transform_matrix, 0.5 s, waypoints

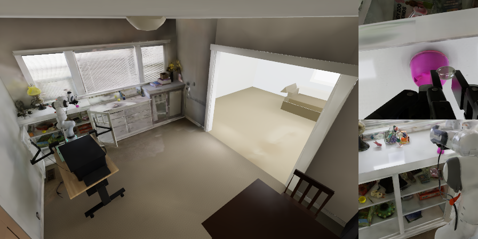R 581 -323 466, 43 -17 -88, 34 94 -1, 18. Camera -2837 270 1842, 61 -60 -51, -70 -71 0
matrix: -0.832 0.343 0.435 0.581 0.300 0.939 -0.168 -0.323 -0.466 -0.009 -0.885 0.466; gripper: 0.018

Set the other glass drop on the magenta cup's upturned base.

matrix: -0.799 0.310 0.515 0.635 0.263 0.951 -0.164 -0.351 -0.541 0.004 -0.841 0.462; gripper: 0.000
